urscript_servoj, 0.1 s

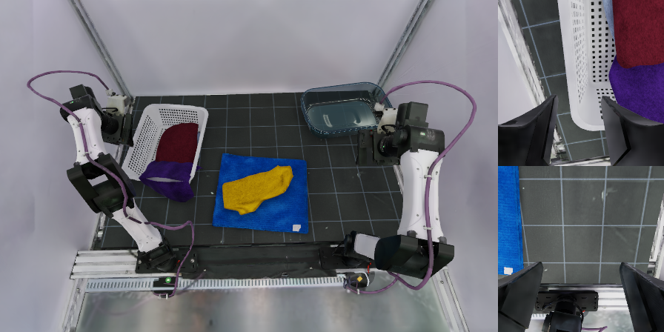R joints -14 69 79 -72 -7 -12, 238 -353 240, 49 0 -87, 0 -100 0, 86. L joints 26 107 103 -66 16 34, 376 458 176, 42 -11 -90, -18 -98 3, 49. Camera -179 24 954, 50 0 -87, -2 -100 -1
servoj([-0.2472, 1.1968, 1.3801, -1.2490, -0.1176, -0.2165]) # right
rq_move(0) # right
servoj([0.4565, 1.8654, 1.8006, -1.1466, 0.2822, 0.5863]) # left
rq_move(110) # left

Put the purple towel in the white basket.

servoj([0.4488, 1.8439, 1.7810, -1.1259, 0.2763, 0.5712]) # left
rq_move(107) # left
